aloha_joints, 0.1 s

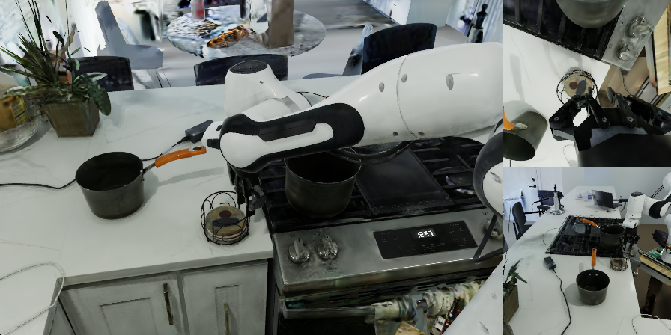R joints -10 -7 5 -126 0 123 -74, 522 -50 122, 3 -1 -100, -93 38 -4, 40. Camera 79 488 762, 49 -62 -61, -78 -62 0
[-0.183, -0.121, 0.088, -2.192, 0.005, 2.141, -1.284, 0.45]

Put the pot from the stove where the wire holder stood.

[-0.211, -0.261, 0.025, -2.190, 0.012, 2.018, -1.448, 0.45]
